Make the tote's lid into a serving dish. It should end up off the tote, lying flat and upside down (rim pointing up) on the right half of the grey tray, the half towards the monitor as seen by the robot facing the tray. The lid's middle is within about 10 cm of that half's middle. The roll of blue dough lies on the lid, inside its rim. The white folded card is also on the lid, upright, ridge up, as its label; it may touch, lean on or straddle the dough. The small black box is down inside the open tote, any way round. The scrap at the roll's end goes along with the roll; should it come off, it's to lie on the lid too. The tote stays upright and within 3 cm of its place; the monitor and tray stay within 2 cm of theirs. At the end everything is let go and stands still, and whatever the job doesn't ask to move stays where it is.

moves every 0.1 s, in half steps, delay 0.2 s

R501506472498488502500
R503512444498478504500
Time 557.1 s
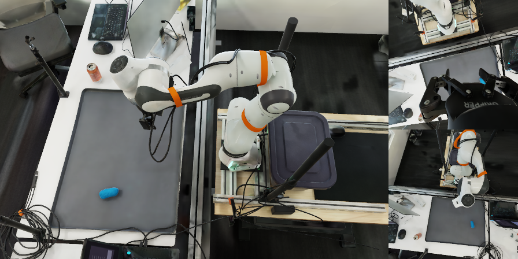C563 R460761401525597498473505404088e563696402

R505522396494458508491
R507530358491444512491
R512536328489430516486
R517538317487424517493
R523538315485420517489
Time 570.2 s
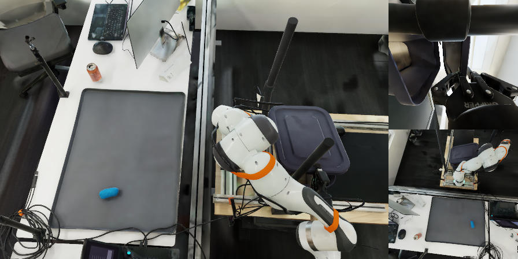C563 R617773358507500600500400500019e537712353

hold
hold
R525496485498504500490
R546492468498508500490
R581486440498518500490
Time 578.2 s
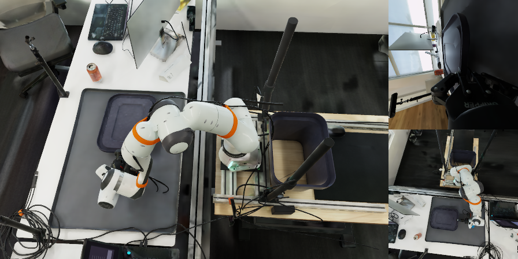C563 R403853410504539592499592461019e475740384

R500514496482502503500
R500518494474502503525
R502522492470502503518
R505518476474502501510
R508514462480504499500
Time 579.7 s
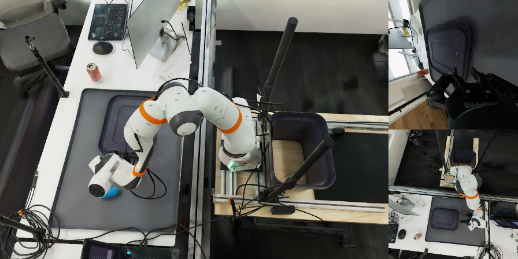C563 R398842392500580560501560420053e485722395

R472498330420476490514
R466506330422476490508
R465508352432480491511
R462508370438484491505
R463512400452490492505
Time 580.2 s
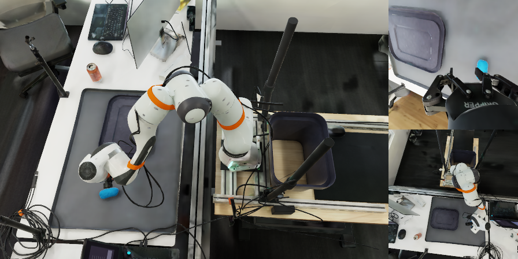C563 R395838366497597522517523404070e489716401

R466516422462494492500
R470520447474500495500
R476520461480502495500
R479518471486504495500
R483516475486504495500
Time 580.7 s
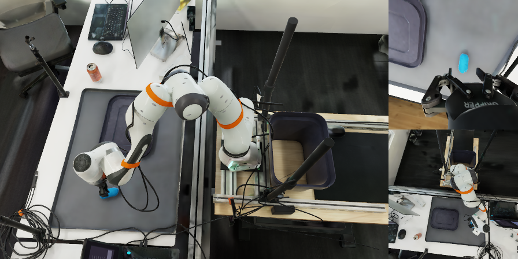C563 R392837356498600506525506403075e488718404

R483514475488506495500
R483514477488506495500
R485512481490504498500
R489512487494502498500
R494506492
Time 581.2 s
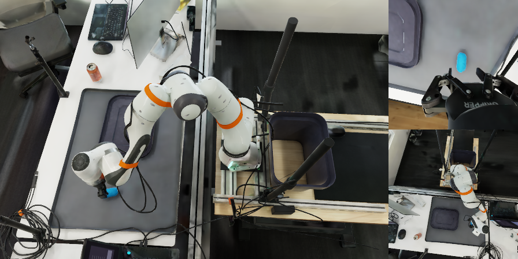C563 R391838354500600501523502403075e486719404

R498502496
hold
R502496500
R504496502
R504496502
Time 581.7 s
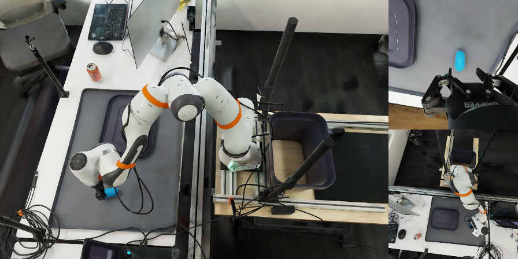C563 R389840352500600499523499403075e484722404

R504496504
R504496504
R504496504
R504496504
R504496504
R502522502
R502548502
R500580502
R496608500
R490618498
R488620497
R486596497
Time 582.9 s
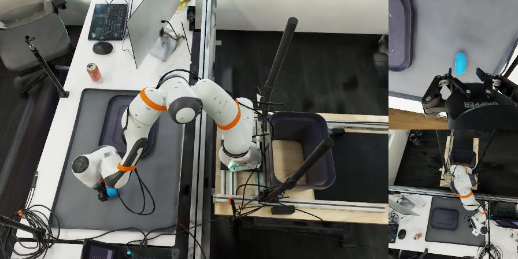C563 R391850353502600500524500403075e481725403

R484574495
R480546495500504506460
R480526495500504506460
R480516495500504506460
R482512497502504506460
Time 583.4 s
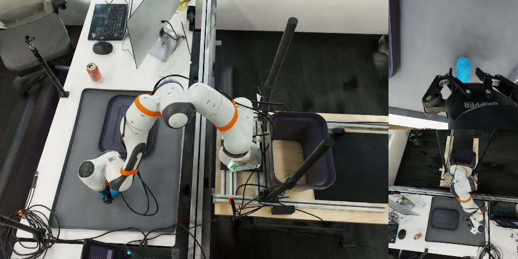C563 R391862353503600499524499403063e477731403

R484514497502504506460
R486514495502504504460
R488516495500502504464
R488516497500502504465
R488516497500502504465
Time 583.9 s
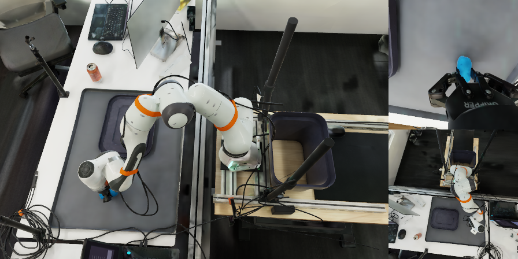C563 R391861353502600500524500403035e477731403

R488516497500502502465
R488516497
R488516497
R488516497
R488516497
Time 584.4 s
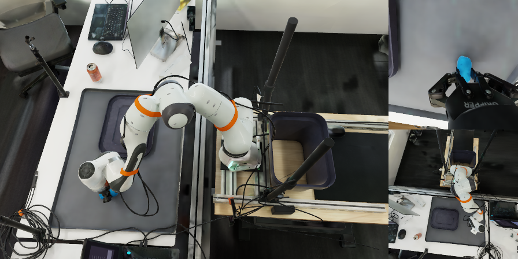C563 R390861353501600501523501403035e477731403

R488488501
R490462506
R491438532
R497418556
R507420564
R519428561
R532448540498496494490
R537466520498496492490
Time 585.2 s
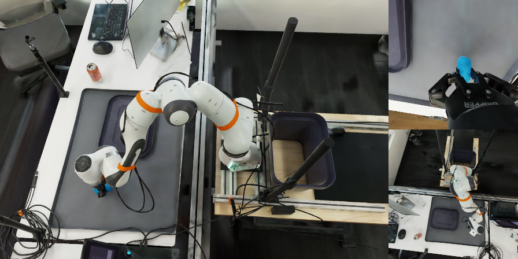C563 R385853360497600501521501402035e479728405

R540476508498496492490
R536480504498496492490
R534480504498496492490
R530480505498496494490
R526480507500496494490
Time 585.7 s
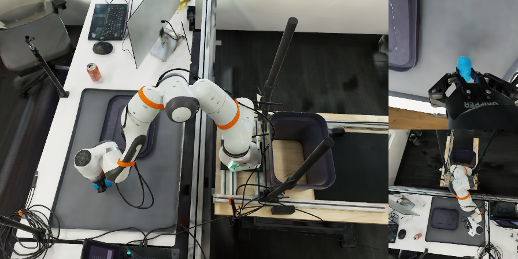C563 R387851361498600500522500402035e481725407

R518484509
R512490505
R504498502
hold
R496506498
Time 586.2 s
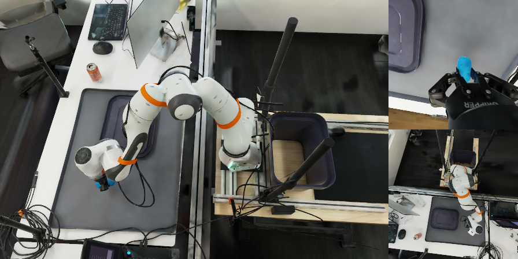C563 R390848362500600500523500403035e483723407

R494506498
R494504498
R494504498
R494504498
R494504498
R494504498
R494504498
R495504526498514502490
R494502552498526502490
R495500600500548502490
R498498634500564502490
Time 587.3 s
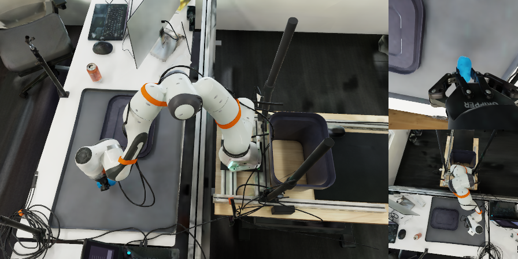C563 R390848364501600500520500402035e484722408

R502492664502578504490
R510488679502586504490
R513484685502592506490
R517482683502592506490
R518482681504594504490
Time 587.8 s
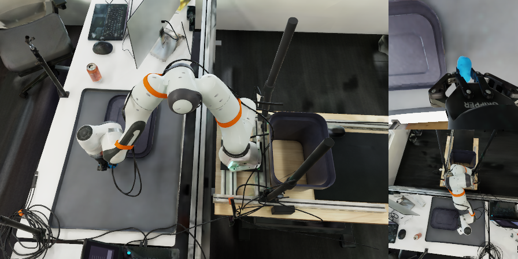C563 R388850395503600499475500403035e486721415

R518482679504594504490
R514484677504594504490
R512484675502592504490
R507492654502582504490
R502500634502572504490
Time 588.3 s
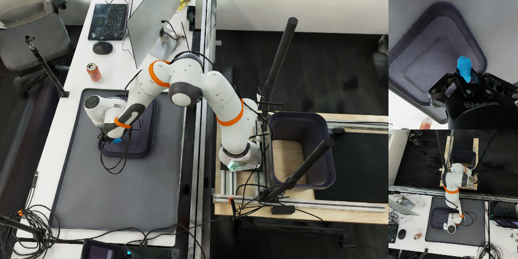C563 R391849431502600499426501432035e489719422

R498516590502554504490
R493532556502540502490
R489552528502526502490
R485566515502518504490
R484564509502512504490
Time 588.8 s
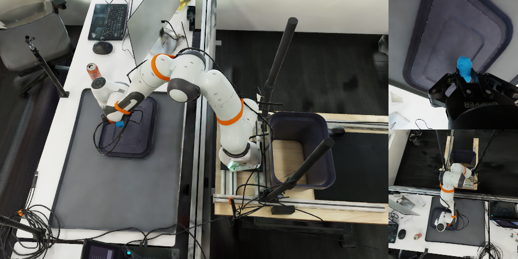C563 R393851450502600499409502459035e489721426

R486558507502508504490
R484536505502506504525
R484518505504506504525
R484514505504506504525
R486512505504506504518
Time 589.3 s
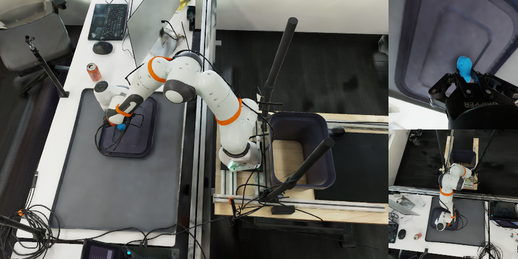C563 R393859450502600499408501462042e486725428

R490510504504506504509
R490508504504506504500
R494506502
R496504502
hold
